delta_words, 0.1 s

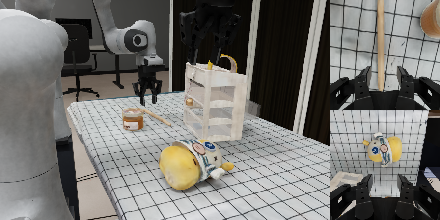R 84 57 578, -10 97 24, -92 0 -40, 45. L -70 306 1128, 5 100 -7, -85 0 -52, 45. Camera 372, 0 29 96, 100 -1 0

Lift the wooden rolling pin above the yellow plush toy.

R tipaway 0 L right 6 down 24 away 6 cw 1
